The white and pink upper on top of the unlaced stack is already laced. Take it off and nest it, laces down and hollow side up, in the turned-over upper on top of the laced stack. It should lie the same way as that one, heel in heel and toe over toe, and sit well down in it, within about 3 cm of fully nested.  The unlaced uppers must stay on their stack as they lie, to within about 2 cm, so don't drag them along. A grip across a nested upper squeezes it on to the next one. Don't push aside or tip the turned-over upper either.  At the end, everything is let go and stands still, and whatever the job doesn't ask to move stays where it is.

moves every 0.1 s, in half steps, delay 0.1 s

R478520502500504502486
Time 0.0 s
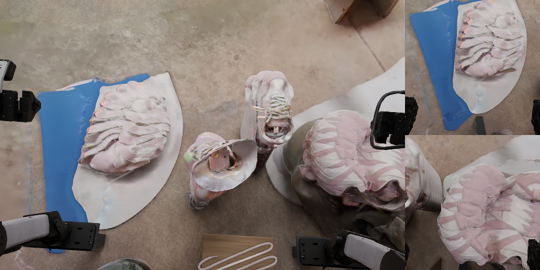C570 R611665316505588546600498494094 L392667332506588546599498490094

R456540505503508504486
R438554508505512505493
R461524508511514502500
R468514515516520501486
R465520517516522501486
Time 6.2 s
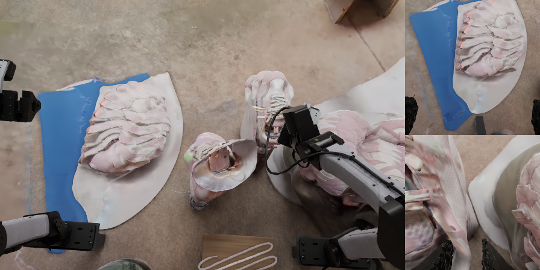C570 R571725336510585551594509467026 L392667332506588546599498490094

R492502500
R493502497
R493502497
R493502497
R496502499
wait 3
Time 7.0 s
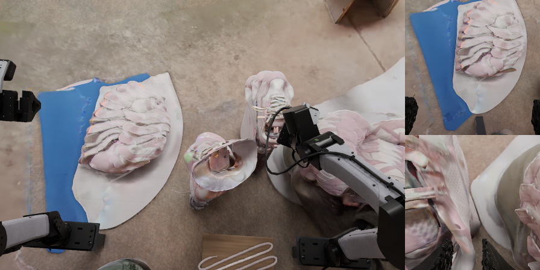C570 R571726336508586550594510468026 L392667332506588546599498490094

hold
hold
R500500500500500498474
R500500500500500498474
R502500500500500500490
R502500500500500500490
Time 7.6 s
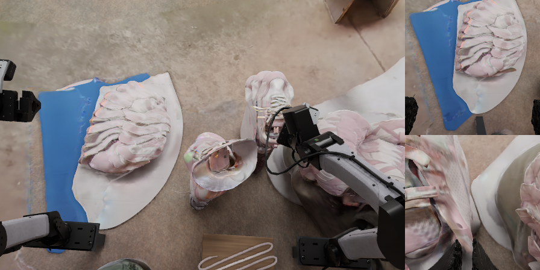C570 R570726336508586550594510468011 L392667332506588546599498490094

R500500500500500500490
R501482494 L520498500509512496494
R502466489 L542496498521524492494
R503450483 L561492498530534488491
R502434479 L573480498540542484494
R502420477 L576470505545544483491
R502412479 L579472508545546483493
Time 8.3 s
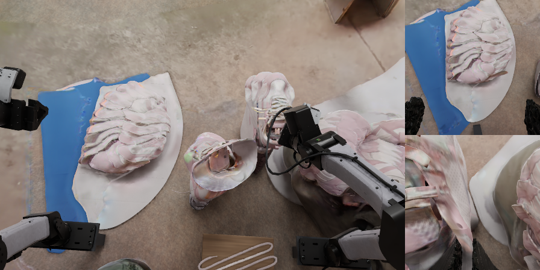C570 R571724334509587548594508468011 L399669330517583553597495477082

R500410482 L582472512545548483490
R500410480 L582470512545548483494
R498402472 L580468510547548482491
R499392465 L581466506547548482494
R493386456504496509490 L580464504549546482490
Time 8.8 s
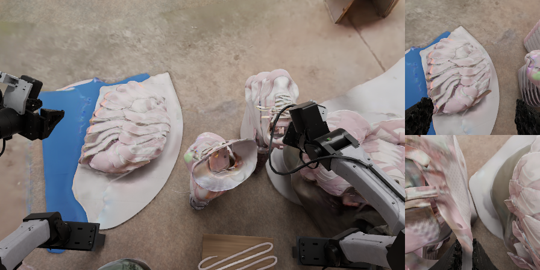C570 R571712331508588548595508469011 L412669329539569562588492453067

R491386447503488516490 L578460505549546482493
R492414451501488516490 L560462504540536486500
R482436451498478523490 L560460504540536486494
R472452455496468529490 L565462499542540485494
R462456455495460536490 L575466495545546483491
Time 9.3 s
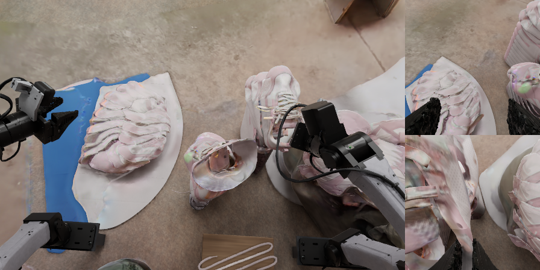C570 R569699324497588548596516476011 L423668330557553563576496435055

R458454455498458541490 L578462492549546482494
R450456453497454544490 L578458492551548481491
R445462452497452544490 L578454490553548481493
R441468449495450544490 L576450491553546481490
R436470448495450544490 L575452489553546479494
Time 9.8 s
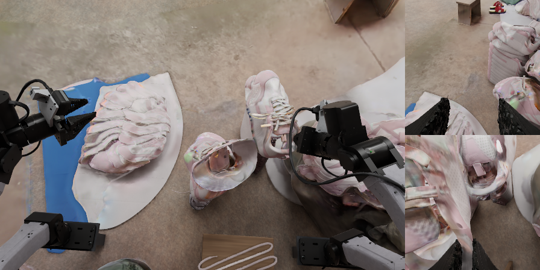C570 R563695319466585540593538498011 L437668329578532554555505417038

R434466448497448546490 L575454487553546479500
R432464448497448547490 L571460490549546480500
R430466449497450547490 L571462488547546480500
R427468450495450548490 L569462486547546480500
R423470452496450550490 L568464482547546478500
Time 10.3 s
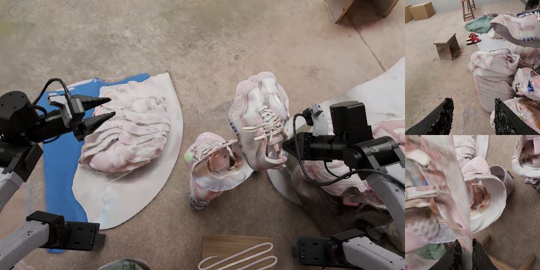C570 R555693313441577526581556517011 L450666329591514539536520409036

R422470457496450550490 L567466478547544478500
R418468459496450552490 L565466477547544478500
R415462462499450553490 L564466475547544478500
R410458459500448553490 L560468476545544479500
R407456455501448555490 L560468474545542479500
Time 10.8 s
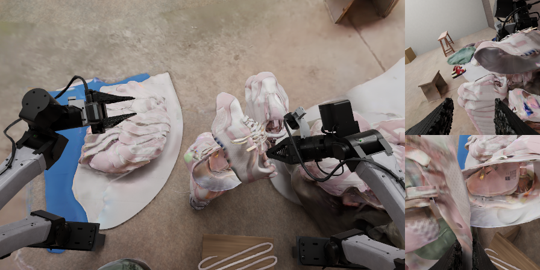C570 R543694308422562504560574530011 L463664328599497514515538409036

R407456455501448555490 L558462474547542478500
R414454456499452553490 L554454475547540478500
R434456464501462545490 L536452478539530482500
R460456473503476534490 L530458478530520486500
R478456482504484528490 L531464480521514492500
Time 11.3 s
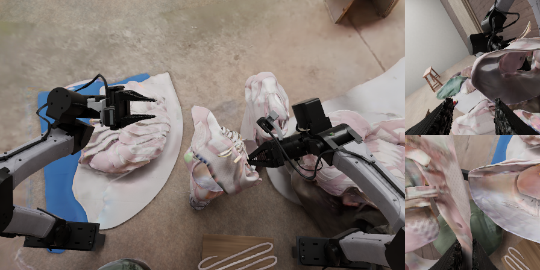C570 R528692303412543481534585540011 L474663325598486488498557418036

R486462482502488522490 L534472485515510493500
R488468482500490518490 L533484493509508496500
R490472482499490515490 L527492501505504497500
R492472481499490515490 L525492503505502497500
R493474483498492513490 L523490503505500497500
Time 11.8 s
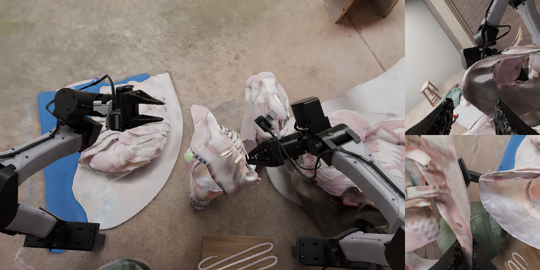C570 R528691303410539480529586541011 L479660322597485481494561421036

R493478485500494510490 L524488505505500497500
R496484491501496506490 L524490509
R499490494 L521492512
R502492498 L515496513
R502494500 L511498516
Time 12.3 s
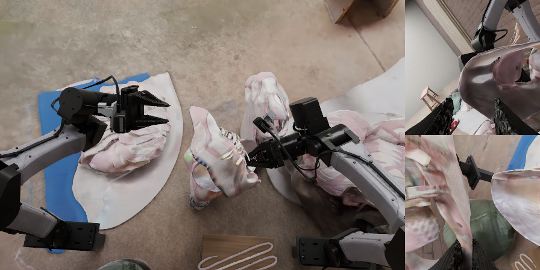C570 R526689301409535477523588541011 L482659320596484478493564424036

R502494500 L510498518
R502496500 L510498518
L509498516
L507500515
L504500509
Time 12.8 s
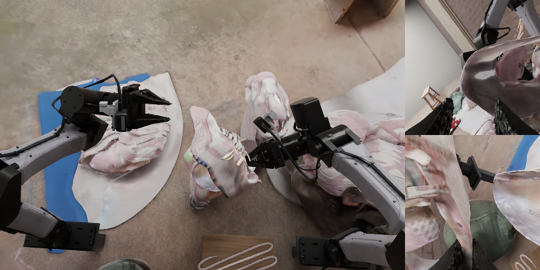C570 R527688301409535477523588542011 L483658321597484479494564423036

L503500505
hold
hold
hold
hold
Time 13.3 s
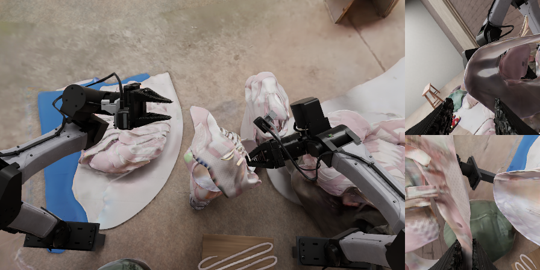C570 R527688301409535477523588542011 L484659322597484481495563422036

L522494500501506504500
L546492503501508506500
L541494502499508506500
L541504500497504507500
L537508503496502509500
L539504502497502507500
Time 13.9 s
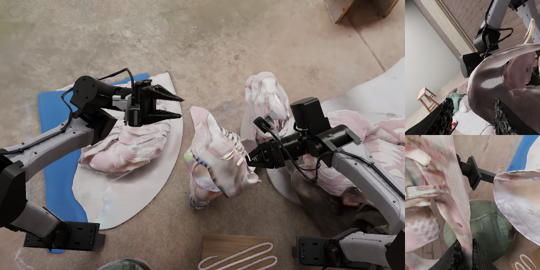C570 R527688301409535477523588542011 L491656322596486476490564423036

L537502501
L529506500
L524506499
L514504499
L512500500
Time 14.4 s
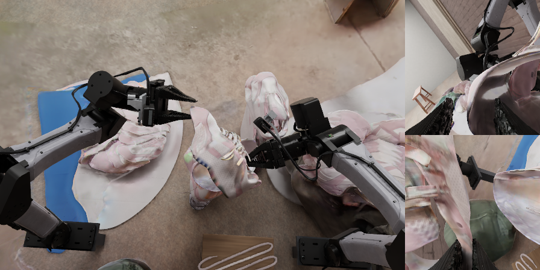C570 R527688301409535477523588542011 L498656322596488475488563423036

L512500500
L516498499
L518500496
L512500498
L506500499
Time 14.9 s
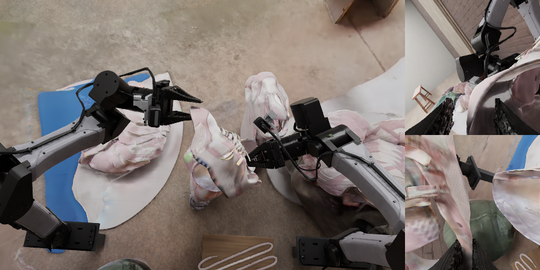C570 R527688301409535477523588542011 L501656321596488476488562423036

hold
hold
hold
hold
L500500500500500500464
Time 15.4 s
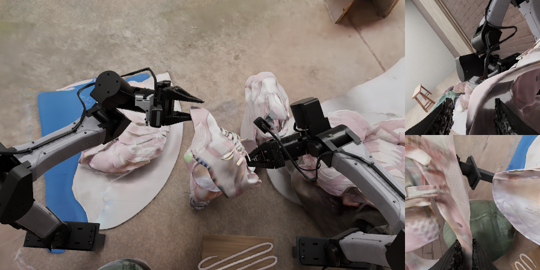C570 R527688301409535477523588542011 L501656321596489476488562422036

L500500500500500500464
L500500500500500500486
L500500500500502500493
L500500500500502500493
L500500498500502500493
R500498500498500500518
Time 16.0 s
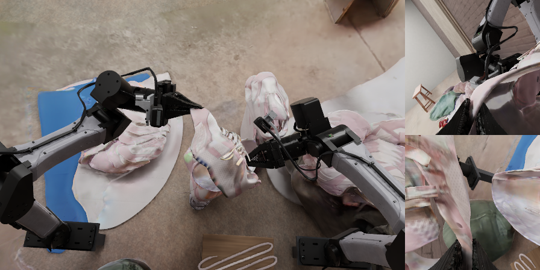C570 R527688301409535478524588542011 L501656321597489476488562422007

R500498500498500500518
R500498500498500500515
L497498496
R499502496 L497498496
R500502498 L497498496
R519496502 L498498498
R536490507 L497498496
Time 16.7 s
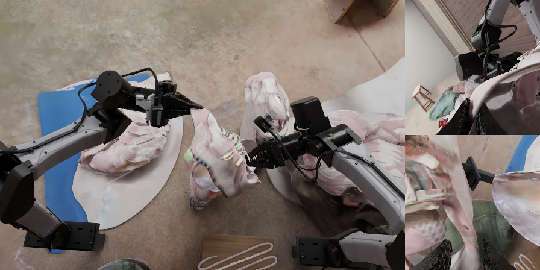C570 R527688301409535477524587543028 L501657321596489476488562422007

R559480510500500500500 L498496498
R576480513500502498500 L498496500
R560494502 L498496502
R554500487498506490500 L498508500490486500493
R553496479503512485500 L498522502480474502493
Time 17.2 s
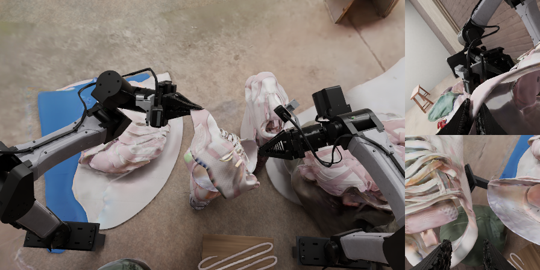C570 R538682306409537483526585546028 L501657321596489476487562422007

R558488482511522482500 L494532501468462502493
R564484485518528476500 L493526497465456501493
R564492485515530474500 L489512498465450499493
R563506489509532472500 L488508502465448499493
R564514495504534471500 L485514505463446499493
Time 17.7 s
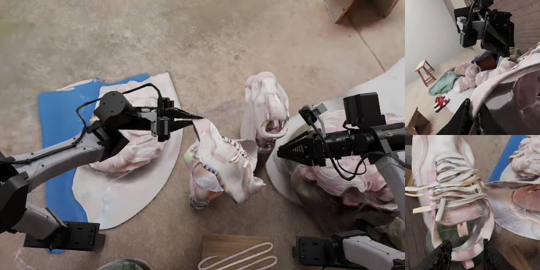C570 R549672303410544504539574555028 L502666319600491499503545411007

R564516495504536471500 L485522505461446500493
R567512497506536470500 L482528504460446502493
R567508497507536472500 L482528502460446502493
R567508499507538472500 L478526500461444500493
R567502501509538472500 L476526501461444500493
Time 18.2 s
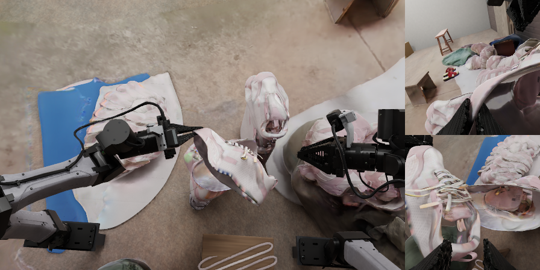C570 R559669302419553525557563552028 L502672315597498524524527407007

R549506502506528478500 L475528499461444500493
R532508506501518484500 L473528499461442500493
R518514509496510489500 L471526496461442500493
R514516509494508491500 L468526494463442497493
R512514510494508493500 L468526492463442497493
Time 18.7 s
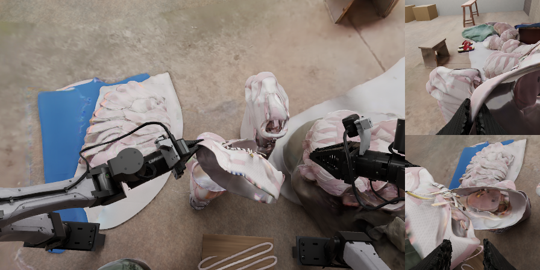C570 R565668300427557536567556549028 L503680310587511549548509413007

R512514510495508495500 L470520492463442497493
R510512508495506495500 L474512491464440495493
R507510507497504496500 L478502490464440493493
R505506505 L484504489464440493493
R503502504 L483522487463440497493
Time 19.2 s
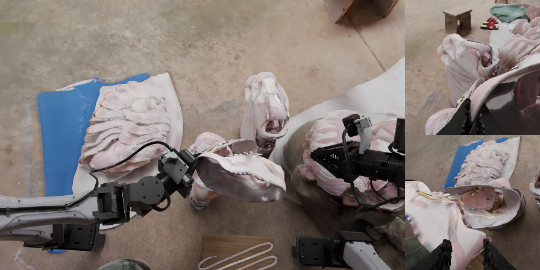C570 R566669301429560537570554546028 L502685303568528568572491432007

L483534485464440501493
L480538482464442503494
L479536478464442505494
L477532476464442505494
L476532474467442507494
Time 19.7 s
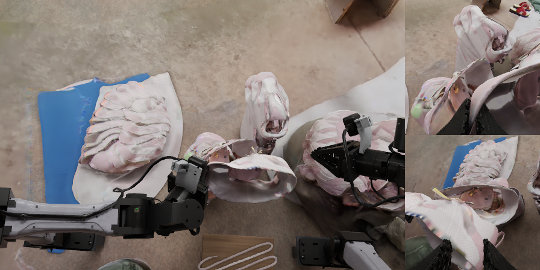C570 R566670302430560537571554545028 L505690297549545575587480456007

L474534473467442509494
L472534473470442512494
L469532476472446514494
L462524483480458514494
L454528495487468517494
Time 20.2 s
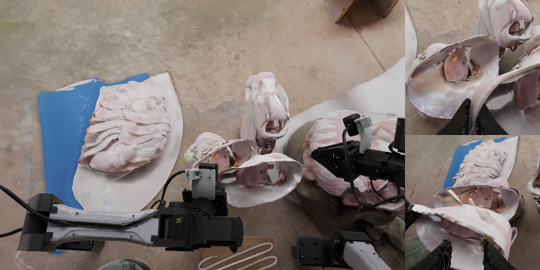C570 R566670302430560537571554545028 L510694290525564572596472491007

L454528503492476520494
L461526508496480519494
L469526508498484519494
L471522510498486519494
L474520513499486516494
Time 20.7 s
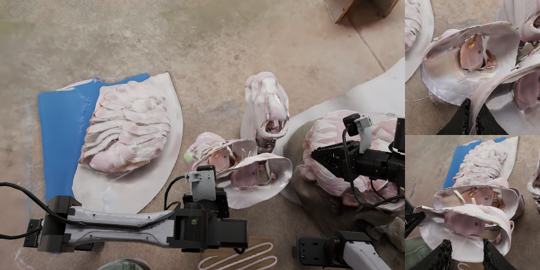C570 R566670302430560537571554545028 L508699289515570570597477502007

L473518516499486516494
L473512516501488516494
L473508516503492514494
L474502513505494513494
L474500513507496513494
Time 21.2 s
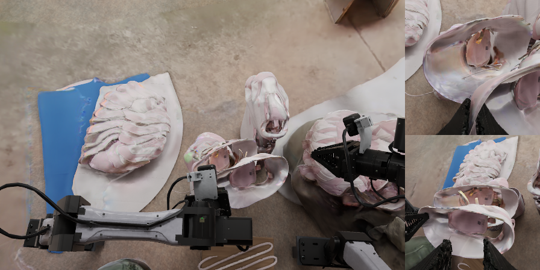C570 R566670302430560537571554545028 L508702289510573568598480507007

L476500513507496513494
L476500513506496511494
L480500512506496511494
L486498511506496507494
L492498510507498505494
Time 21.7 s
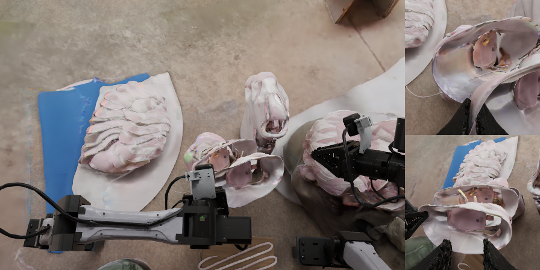C570 R566670302430560537571554545028 L505702290507573568598483509007

L495496507
L499494504
hold
hold
hold
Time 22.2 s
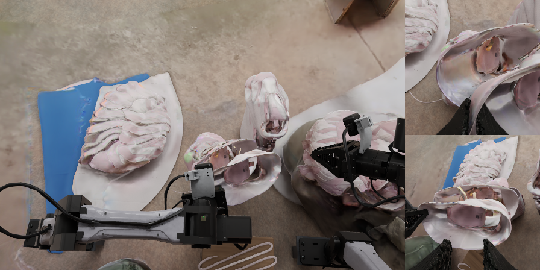C570 R566670302430560537571554545028 L505702291505571570598484509007

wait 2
L496510509500498502494
L491520518501498504494
L487530527502496508494
L486536531502494510494
L491532526502496508494
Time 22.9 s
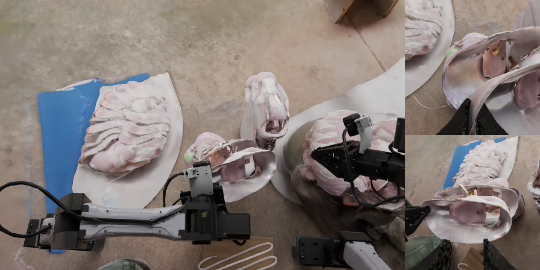C570 R566670302430560537571554545028 L502704295500571571599488512007

L494534520500496508494
L495538513500498508494
L494536511498498509494
L495530507499498506494
L497528507499498506494
